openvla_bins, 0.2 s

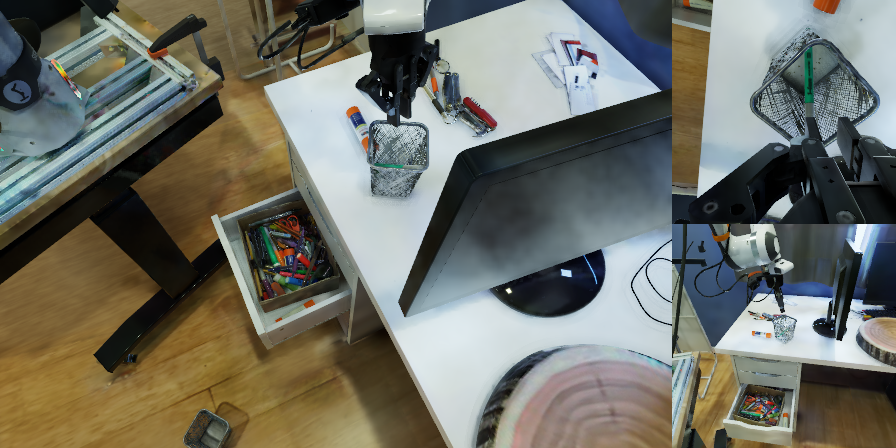R 95 -165 645, 14 61 78, 76 -57 31, 20. Camera 666, 0 -46 -89

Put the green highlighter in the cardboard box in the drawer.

128 129 130 128 128 128 59
